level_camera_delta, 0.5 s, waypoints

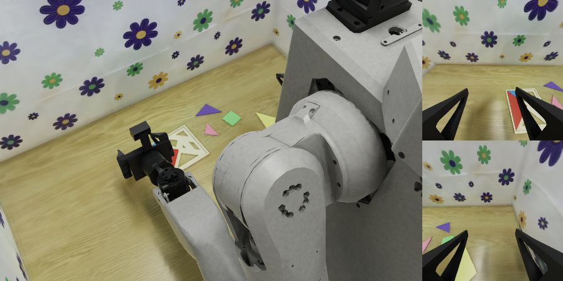R 234 921 907, -49 35 80, 85 2 52, 89. L -189 925 649, -51 36 78, 84 1 55, 89. Camera 1068, 0 81 58, 100 0 0

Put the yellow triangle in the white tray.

R473568460481507495500
